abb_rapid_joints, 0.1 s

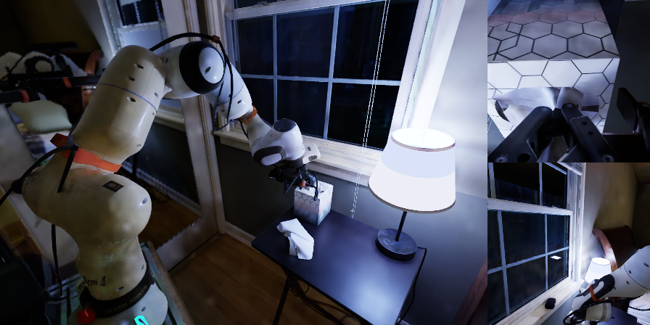R joints 27 44 -14 -106 53 173 -43, 703 115 116, 42 8 -90, -18 98 0, 46. Camera 38 -446 686, 49 74 -46, 81 -58 -7
MoveAbsJ [27.2,43.9,-13.7,-106.5,53.2,172.7,-43.0], vmax, fine, tool0;
g_MoveTo 46.2;

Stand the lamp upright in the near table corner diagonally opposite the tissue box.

MoveAbsJ [31.9,32.7,-18.7,-117.5,52.1,173.3,-41.5], vmax, fine, tool0;
g_MoveTo 45.7;
